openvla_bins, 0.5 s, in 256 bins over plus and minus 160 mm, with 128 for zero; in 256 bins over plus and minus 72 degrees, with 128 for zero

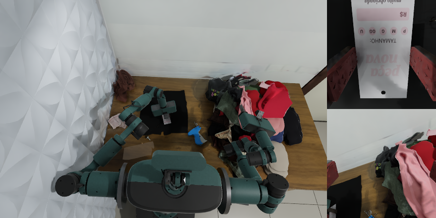R 433 5 963, 2 -65 76, 93 30 22, 86. L 17 51 1317, 13 50 86, -98 22 2, 48. Camera 1233, 2 -49 -87

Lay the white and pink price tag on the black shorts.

128 128 128 128 128 128 255 129 136 141 128 128 128 125
